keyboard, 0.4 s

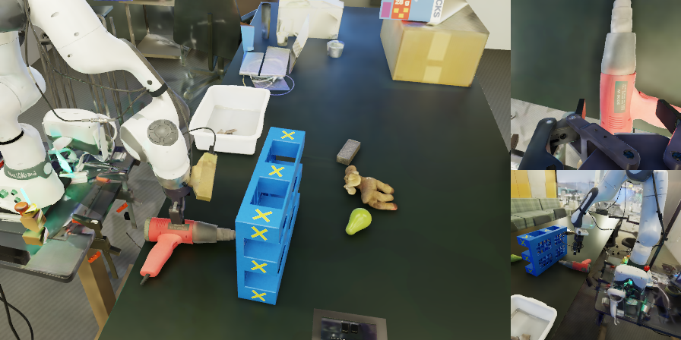R -202 913 933, 1 96 27, -8 27 -96, 89. Camera 1062, 0 64 77, 100 0 0

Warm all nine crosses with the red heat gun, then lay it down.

esc
